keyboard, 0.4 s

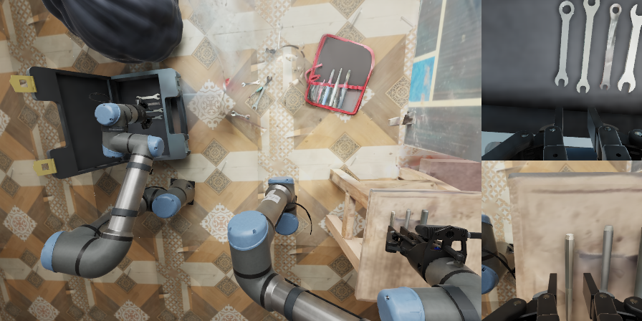R 361 620 -315, 0 100 0, 100 0 1, 26. L -553 1049 2, 0 100 0, -18 0 98, 25. Camera 1175, -11 97 -20, 99 12 0

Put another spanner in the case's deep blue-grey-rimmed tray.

R> x1 L> d146 f7 w101 k1 e1
